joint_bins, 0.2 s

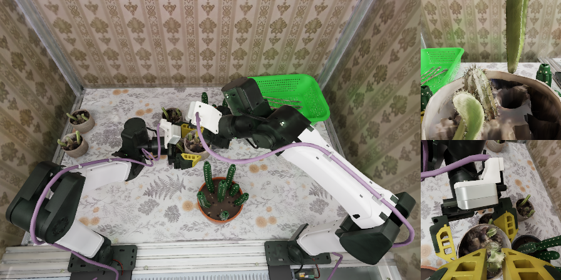R joints 42 82 91 -49 -14 -35, 266 -6 328, 38 67 -64, 92 -23 31, 10. L joints -25 93 41 46 62 6, 286 9 218, 6 -100 -5, -100 -6 -1, 83. Camera -91 -12 840, 54 -3 -84, -3 -100 2

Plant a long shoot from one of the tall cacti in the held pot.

128 130 127 128 128 128 17 128 128 128 128 128 128 199
